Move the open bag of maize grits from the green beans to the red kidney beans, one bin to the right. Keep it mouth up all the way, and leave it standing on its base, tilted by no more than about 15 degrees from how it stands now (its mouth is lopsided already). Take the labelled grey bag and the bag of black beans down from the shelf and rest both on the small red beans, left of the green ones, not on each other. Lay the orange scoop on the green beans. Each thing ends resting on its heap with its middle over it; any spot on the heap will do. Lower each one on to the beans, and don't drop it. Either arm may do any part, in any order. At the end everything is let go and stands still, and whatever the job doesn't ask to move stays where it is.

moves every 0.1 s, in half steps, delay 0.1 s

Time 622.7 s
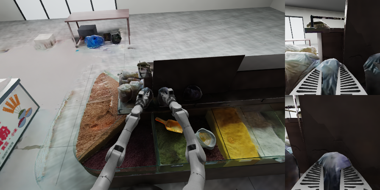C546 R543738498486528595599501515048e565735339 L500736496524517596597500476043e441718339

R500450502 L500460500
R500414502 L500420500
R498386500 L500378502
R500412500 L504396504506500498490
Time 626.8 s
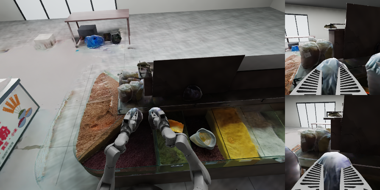C546 R516737435479533592598500522048e572761315 L473737432519522596598500480042e419768303

R453552487496494500490 L445558484494494502490
R451552487494494500490 L443558486496492502490
R449554485494494500490 L451560485494494502490
R451554487494494500490 L451560483494496502490
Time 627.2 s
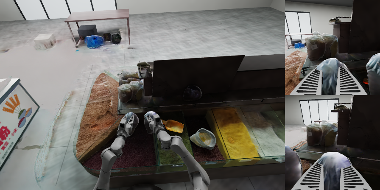C546 R506747432476536590597500526048e570764312 L464747429516525596599500484042e412770295

R453554487494494498490 L447558485494494502490e455502453
R449554487494494498490e469520486 L451560483494494502490e453500453
R453554489494496500490e465524482 L445560484496494502490
R451564485494494500490 L443560484496494502490
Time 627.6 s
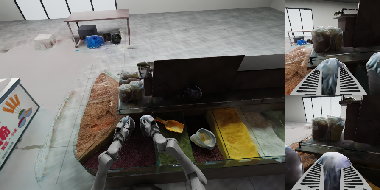C546 R498756430473539588596500529048e567767310 L455757426512527595599500487042e404771287

R455570483494494500490 L449562483494496502490
R465566488496496500490 L447562485494494504490
R474570492496496500490e486522469 L451566487494494504490
R478574493e486522465 L457572487494496502490
